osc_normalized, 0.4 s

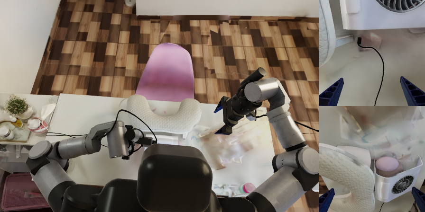R 420 -231 251, -2 29 -96, -100 1 3, 103. L 326 143 160, 29 -10 -95, -96 0 -29, 79. Camera -45 9 1191, 49 2 -87, 7 -100 2

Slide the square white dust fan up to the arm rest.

[0.000, 0.000, 0.000, 0.000, 0.000, 0.000, -1.00, 0.026, 0.061, 0.135, -0.001, -0.008, 0.001, -0.55]
